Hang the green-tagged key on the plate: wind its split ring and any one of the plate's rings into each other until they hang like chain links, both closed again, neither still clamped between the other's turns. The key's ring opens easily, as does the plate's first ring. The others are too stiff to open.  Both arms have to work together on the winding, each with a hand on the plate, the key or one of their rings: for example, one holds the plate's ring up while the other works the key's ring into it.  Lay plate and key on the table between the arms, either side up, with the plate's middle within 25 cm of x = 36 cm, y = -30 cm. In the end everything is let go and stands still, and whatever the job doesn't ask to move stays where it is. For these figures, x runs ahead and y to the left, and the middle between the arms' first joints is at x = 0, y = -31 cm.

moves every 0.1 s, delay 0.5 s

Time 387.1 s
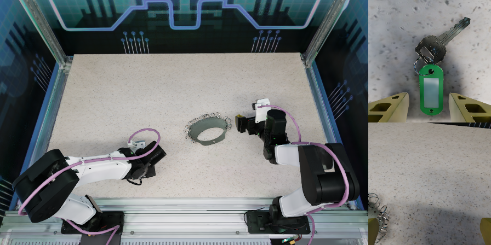C559 R561713389482547586598498521095 L457733339494594533598500518040

L500501499499500500492
hold
L500486499499501499490
L501471499499502498490
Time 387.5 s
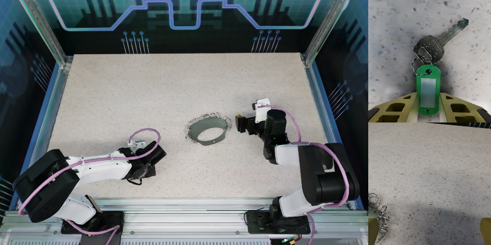C559 R561713389482547586598498521095 L458733339495594533598499518021

L502461500499502497490
L509453502500507490490
L512453501498511485490
L517458500497515482490
L525460500496518480490
R493497494500492500460 L535462501497520478490
R485495488500485501460 L541462503497521476490
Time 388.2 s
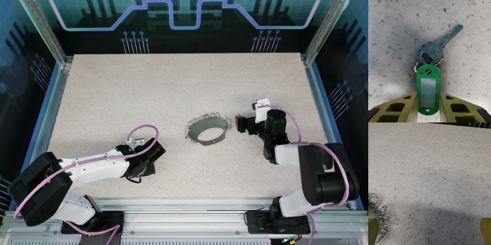C559 R561713389482547586598498521095 L458728340496594533598497518021

R478492482501478501460 L545463504498521474490
R475488480502474502460 L547464505499521473490
R473486479503472502469 L548469506500521473490
R471487478502470502488 L550471509501521471490
